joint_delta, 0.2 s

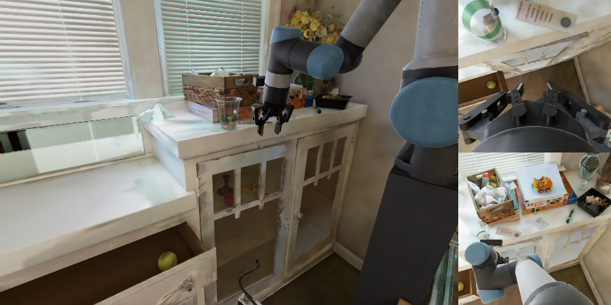R joints -187 -82 141 -162 -95 22, 422 58 412, 20 -12 -97, -49 -87 1, 50. Camera -3 688 637, 64 -67 -38, -72 -70 0

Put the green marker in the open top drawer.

R437519455524508472499
